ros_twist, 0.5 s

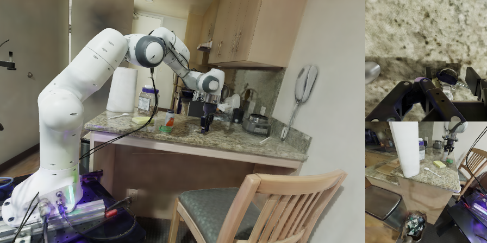R 710 -90 20, 0 0 -100, -98 -21 0, 50. Camera -195 -659 345, 74 61 -27, 66 -73 16

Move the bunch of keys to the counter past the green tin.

twist: {linear: {x: 0.000, y: 0.000, z: 0.114}, angular: {x: 0.01, y: 0.00, z: -0.01}}
gripper: {position: 0.065}
